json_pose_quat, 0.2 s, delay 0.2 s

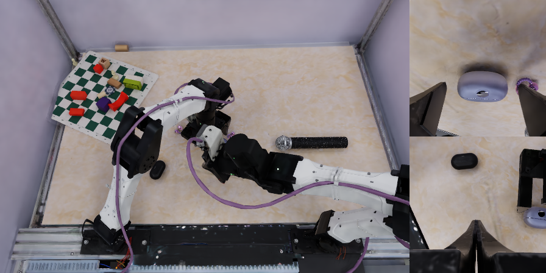R 178 38 165, 40 76 -51, 88 -48 -3, 0. L 318 8 32, -2 1 -100, 81 -58 -2, 87. Camera -156 10 960, 47 3 -88, 0 -100 -4
{"right": {"position": [0.178, 0.038, 0.165], "rotation": [0.265, -0.751, -0.435, -0.420], "gripper": 0.000}, "left": {"position": [0.318, 0.008, 0.032], "rotation": [0.008, -0.889, -0.457, 0.004], "gripper": 0.087}}

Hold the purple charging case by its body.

{"right": {"rotation": [0.265, -0.751, -0.436, -0.419]}, "left": {"position": [0.319, 0.010, 0.022], "rotation": [0.006, -0.894, -0.448, 0.004]}}
